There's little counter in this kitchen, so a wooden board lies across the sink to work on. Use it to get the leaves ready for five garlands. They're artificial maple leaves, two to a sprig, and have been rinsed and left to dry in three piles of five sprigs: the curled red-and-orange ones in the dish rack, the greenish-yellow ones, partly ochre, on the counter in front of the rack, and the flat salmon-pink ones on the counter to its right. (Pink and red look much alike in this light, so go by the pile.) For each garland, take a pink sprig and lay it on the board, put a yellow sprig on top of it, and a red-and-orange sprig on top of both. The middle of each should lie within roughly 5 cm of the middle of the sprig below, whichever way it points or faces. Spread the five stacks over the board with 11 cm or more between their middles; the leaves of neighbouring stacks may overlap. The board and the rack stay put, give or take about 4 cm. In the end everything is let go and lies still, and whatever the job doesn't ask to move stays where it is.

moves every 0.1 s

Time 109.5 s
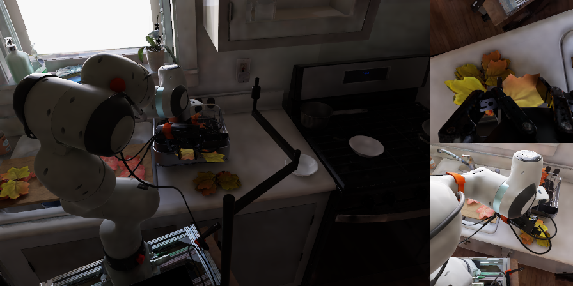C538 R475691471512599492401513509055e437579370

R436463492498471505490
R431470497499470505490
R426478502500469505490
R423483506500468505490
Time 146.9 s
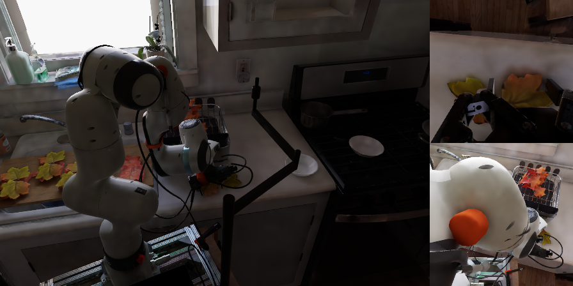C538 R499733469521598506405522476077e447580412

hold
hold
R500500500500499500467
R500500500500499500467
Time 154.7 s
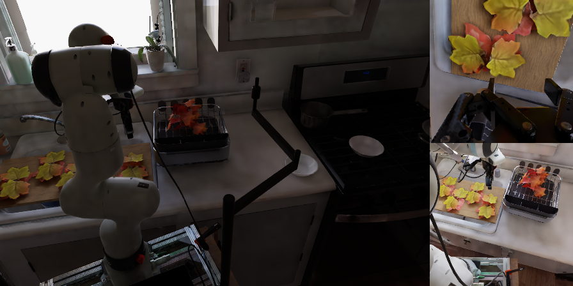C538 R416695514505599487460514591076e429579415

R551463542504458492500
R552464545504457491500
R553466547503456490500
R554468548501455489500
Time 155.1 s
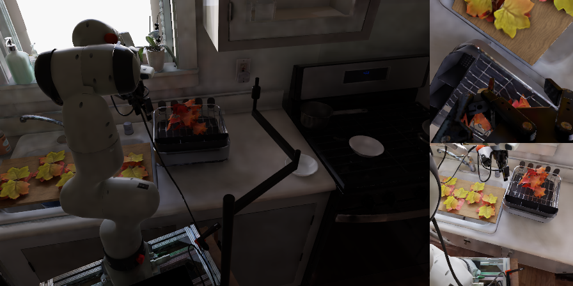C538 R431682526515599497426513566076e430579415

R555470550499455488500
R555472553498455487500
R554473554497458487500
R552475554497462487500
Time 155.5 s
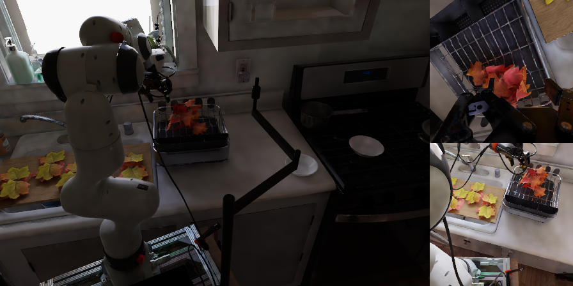C538 R447672539525597505407522528076e432580419

R546478549497471489500
R541481545498479491500
R531487537498487493500
R523491531499493494500
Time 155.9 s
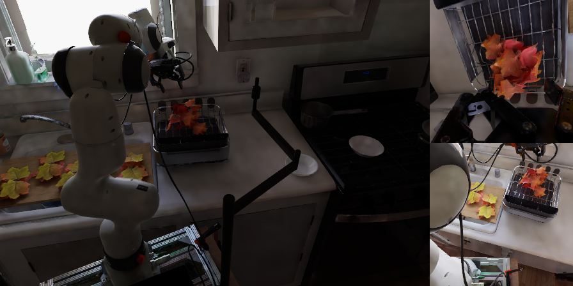C538 R459665549529595509404528508076e434582424

R513497523499496495500
R507501517500497496500
R504503512500498497500
R503504509500499497500
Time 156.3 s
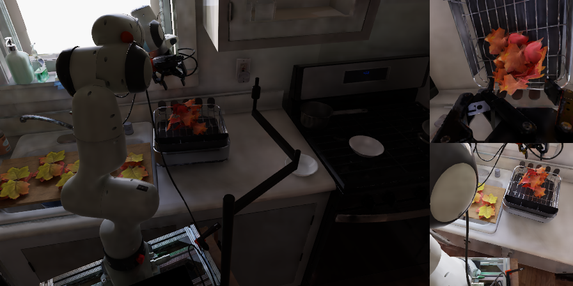C538 R461664552529595509404529506076e435583427

R503504508500499497500
R503504508500499497500
R502504507500499497500
R501503506
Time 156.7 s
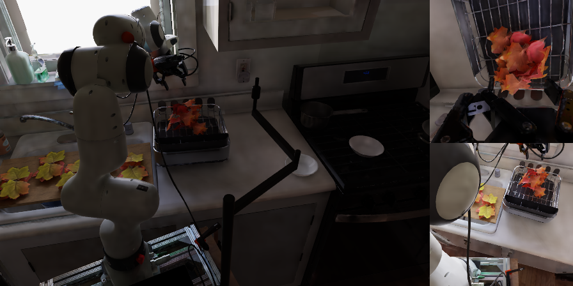C538 R462664553531595509405531505076e435584428

R499501504
R498500503
R498499501
R498499500
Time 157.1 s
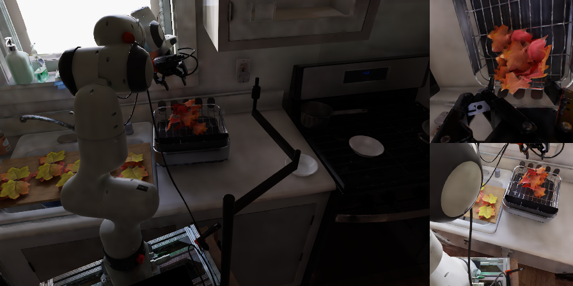C538 R462665554532594509405532504076e435584429

hold
hold
hold
hold
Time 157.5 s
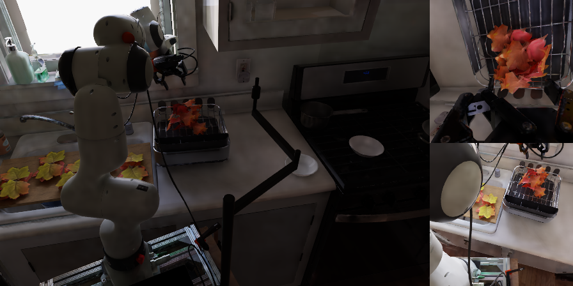C538 R462665554532594509405532504076e435584429

hold
R501504505501501499500
R501509511
R502516520504505497500
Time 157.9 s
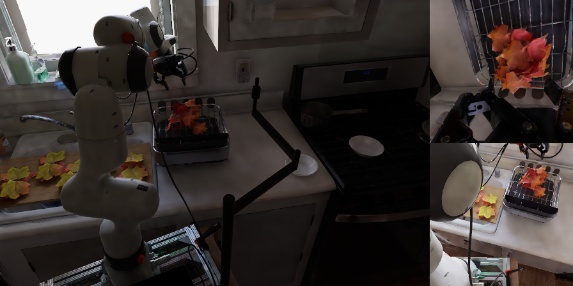C538 R462665555533594510406533506076e435585430

R503522529506509494500
R504526534508513492500
R504528537509515490500
R505527537511516490500
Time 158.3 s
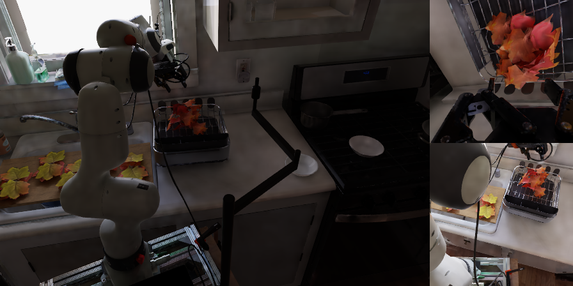C538 R462672563542590512411540521076e434589437

R507526537512516490500
R509526536513516490500
R511525536513516490500
R512525534513515490500
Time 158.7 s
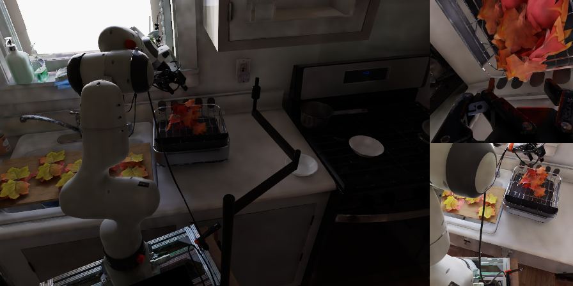C538 R464680571554583515420545540076e432595445

R513526533513515490500
R515526531513514490500
R517527529513513490500
R520527525511510492500
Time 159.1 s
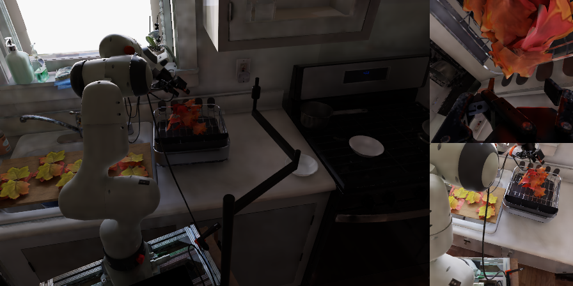C538 R468687578564575517432546557076e429602453

R523528522509507494500
R523524517506504496500
R522520514503502498500
R517515510
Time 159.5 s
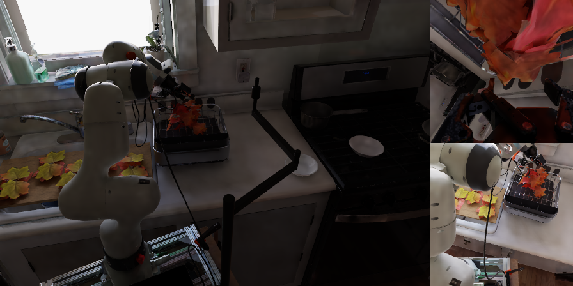C538 R473695582568571517437545563076e429608458

R514512509
R510508507
R508506506
R506505505
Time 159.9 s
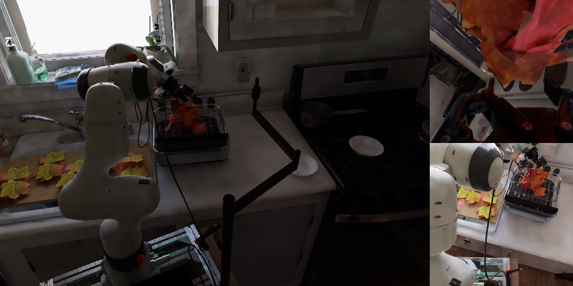C538 R475696583569571517437545563076e429610459

R506504504
R505504504
R506504503
R505504503
R505504503
R505504503
R505504503
R504504503
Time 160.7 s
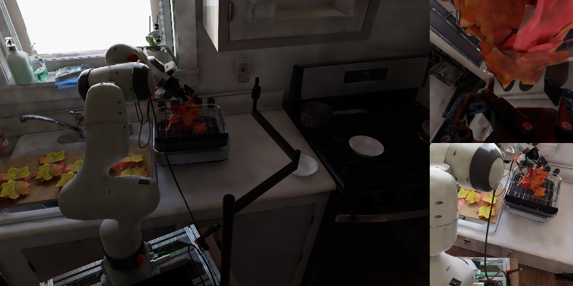C538 R476697584568571518437545564076e430610460

R503503502
R501502501
hold
hold
hold
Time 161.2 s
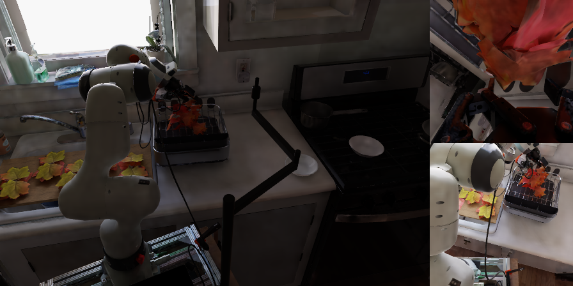C538 R477698584568571518437545564076e430611460

R499500500499499500470
R499500499499499500470
R499500499499499500473
R499500499500499500482
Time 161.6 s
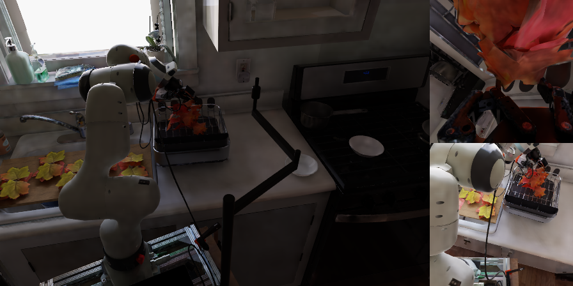C538 R477698584568571518437545563058e430611460

R499500499500500500488
R499500499500500500488
R499500499500500500489
R499494499
R499489499
R497477497
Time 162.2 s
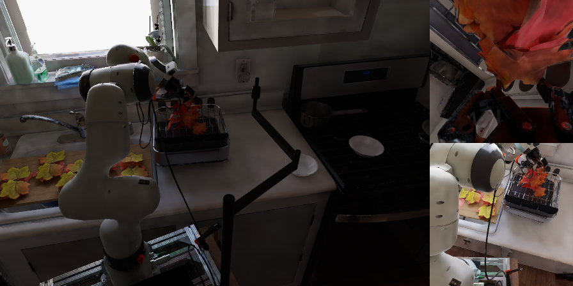C538 R477697585568571518436545563057e430611460

R495466496
R486458488500501501490
R478455478
R465459466499503503490
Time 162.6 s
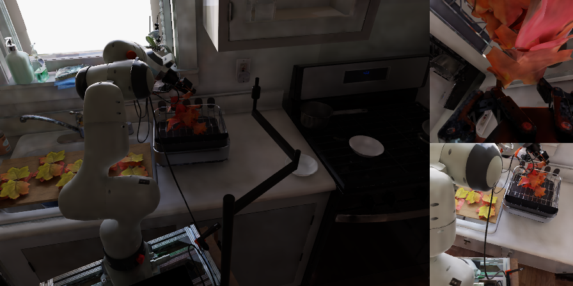C538 R474686585568570521436544563057e429607457

R455466455499504504490
R446475445500505506490
R440481439501506507490
R436488433502508509490
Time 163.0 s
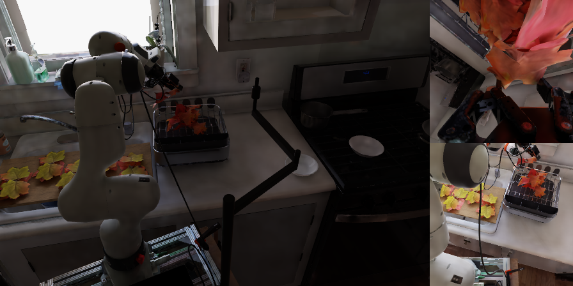C538 R458679576565573521434540564057e425597448

R434492430503509510490
R433496428504510510490
R433498427504510511490
R432500426504511511490
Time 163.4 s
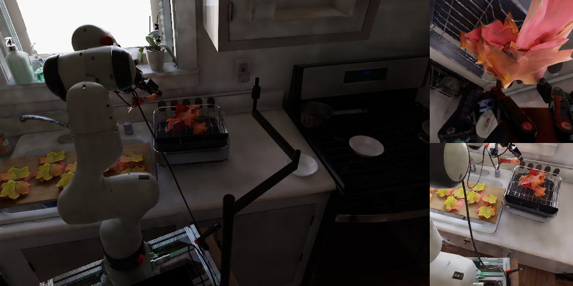C538 R436678561559578521435530569057e422589436

R433501426505511511490
R433503427505511511490
R434504427504511511490
R435506428504511510490
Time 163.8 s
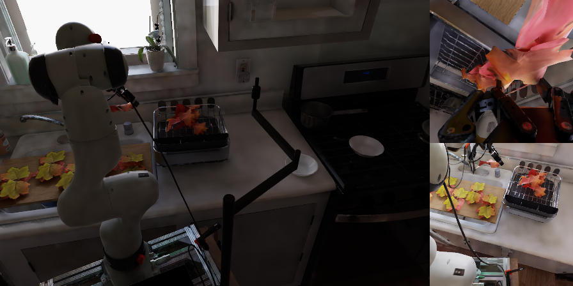C538 R413680544551584521437519575057e420584425

R436507429504512510490
R436508430504512510490
R436509431503512510490
R437510433503512510490
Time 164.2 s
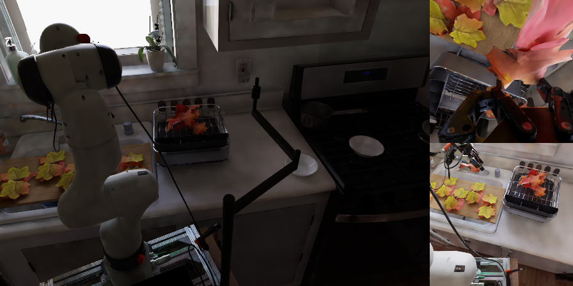C538 R391684527543588520442510581057e419581418

R437511434503512510490
R437512435503512510490
R436513437503512511490
R436514439504512511490
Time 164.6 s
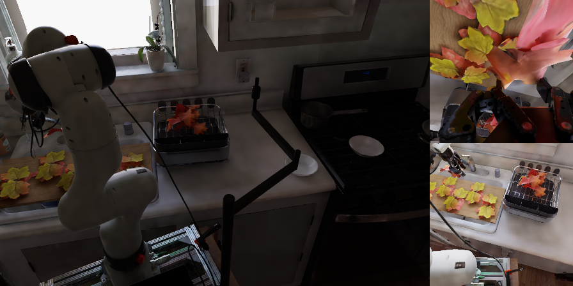C538 R369688510535592519448502585057e417580413

R437515441504512511490
R439516443503512511490
R440518444503512511490
R442521448502512510490
